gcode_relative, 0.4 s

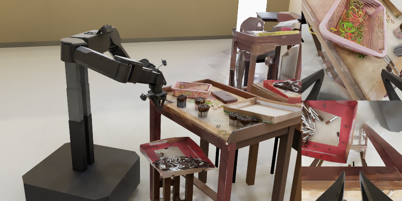R 424 -40 10, 9 12 -99, -79 61 0, 25. L 368 224 65, 78 -3 -63, 27 -89 37, 99. Camera 998 -1725 695, -33 88 -34, 94 35 0

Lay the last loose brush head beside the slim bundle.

T1 G91 G1 X10.0 Y-7.6 Z-48.5 A0.3 B-0.4 C-0.8 S25.3
